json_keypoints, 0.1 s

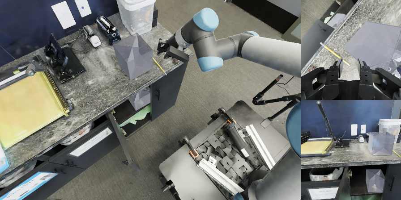R 716 31 555, 47 20 -86, 58 66 47, 30. Camera 298 384 1147, 37 -25 -89, -56 -83 0
{"arm": {"points": [659.2, 7.0, 658.4, 701.1, 14.1, 543.4, 730.3, 47.5, 567.1]}}

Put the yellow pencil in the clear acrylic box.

{"arm": {"points": [668.8, 6.4, 627.3, 709.0, 1.2, 511.6, 731.5, 42.6, 528.4]}}
